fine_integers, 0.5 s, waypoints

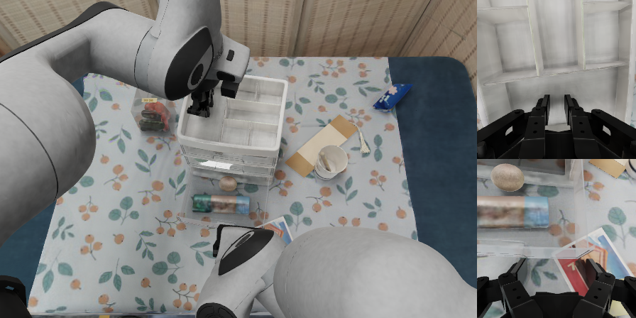R 371 -37 21, 52 -18 -84, -14 -98 12, 73. L 623 55 209, 1 2 -100, -96 27 -1, 20. Camera 223 -18 858, 39 1 -92, -1 -100 -1
37076,-3652,2120,28666,-1525,8282,7272,62318,5500,20908,-18843,24885,85,1988

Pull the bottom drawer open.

35882,-3235,2520,28788,-1655,8069,7953,61715,5308,18108,-18677,25224,-7,1992
